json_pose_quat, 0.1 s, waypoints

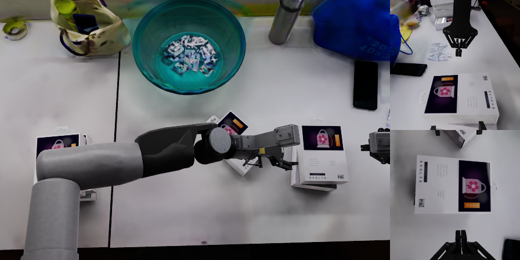R 381 -464 149, 17 41 -90, 98 -4 17, 0. L 386 -271 135, 10 -84 -54, -99 -5 -10, 70. Camera 147 -9 1021, 32 -1 -95, -2 -100 0
{"right": {"position": [0.381, -0.464, 0.149], "rotation": [0.084, -0.689, -0.688, -0.210], "gripper": 0.000}, "left": {"position": [0.386, -0.271, 0.135], "rotation": [0.296, 0.618, -0.623, 0.378], "gripper": 0.070}}

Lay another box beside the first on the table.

{"right": {"position": [0.381, -0.465, 0.148], "rotation": [0.085, -0.690, -0.688, -0.208]}, "left": {"position": [0.388, -0.279, 0.140], "rotation": [0.294, 0.590, -0.655, 0.370]}}
